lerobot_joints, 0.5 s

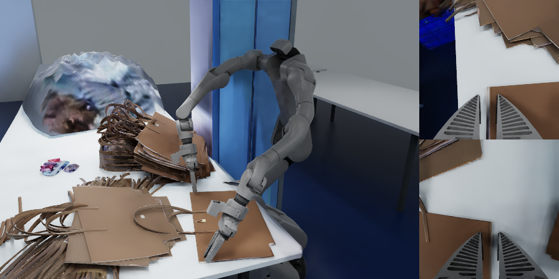R joints 19 24 162 -46 -129 -49 3, 499 56 22, -4 38 -92, -22 -91 -36, 29. L joints 43 47 19 -48 -11 29 -31, 621 591 23, 56 7 -82, -23 -94 -24, 30. Camera 1016 1682 920, -32 -88 -34, -94 35 0
{"right_j1.pos": 18.7, "right_j2.pos": 24.4, "right_j3.pos": 161.5, "right_j4.pos": -46.4, "right_j5.pos": -128.5, "right_j6.pos": -49.0, "right_j7.pos": 3.3, "right_grip.pos": 24, "left_j1.pos": 43.1, "left_j2.pos": 46.7, "left_j3.pos": 19.0, "left_j4.pos": -47.6, "left_j5.pos": -10.9, "left_j6.pos": 29.3, "left_j7.pos": -31.4, "left_grip.pos": 25}

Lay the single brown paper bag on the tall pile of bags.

{"right_j1.pos": 18.7, "right_j2.pos": 24.2, "right_j3.pos": 161.8, "right_j4.pos": -46.8, "right_j5.pos": -129.3, "right_j6.pos": -48.9, "right_j7.pos": 4.5, "right_grip.pos": 0, "left_j1.pos": 43.4, "left_j2.pos": 46.3, "left_j3.pos": 18.8, "left_j4.pos": -47.7, "left_j5.pos": -10.9, "left_j6.pos": 29.4, "left_j7.pos": -30.5, "left_grip.pos": 0}
